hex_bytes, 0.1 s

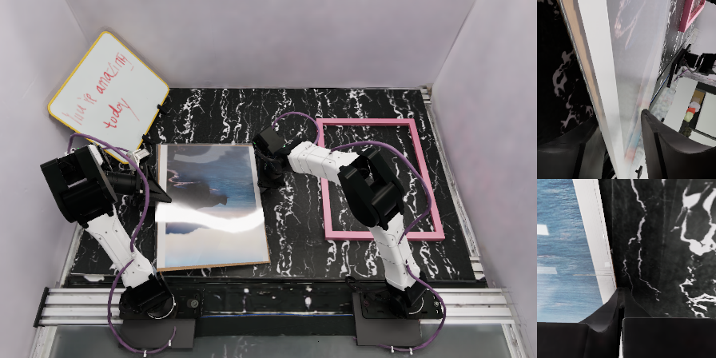R -16 941 531, -31 91 26, 95 31 3, 0. L -289 890 463, 85 50 15, 50 -87 4, 31. Camera 957, 0 86 51, 100 0 0

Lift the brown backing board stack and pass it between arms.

800800800800800800FFF7FD876817800800800CA5
